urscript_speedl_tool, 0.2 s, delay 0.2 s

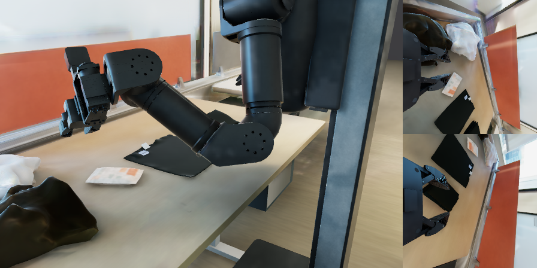R 160 316 1527, -80 59 12, 12 -5 99, 72. L -318 303 828, -43 60 68, 85 1 52, 34. Camera 544, 0 35 94, 100 0 0

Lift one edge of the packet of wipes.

speedl(in_tool([0.008, -0.046, 0.027, 0.02, 0.01, -0.22]), a=5) # right
rq_move(55) # right
speedl(in_tool([0.001, 0.005, 0.028, -0.06, -0.04, 0.04]), a=5) # left
rq_move(255) # left
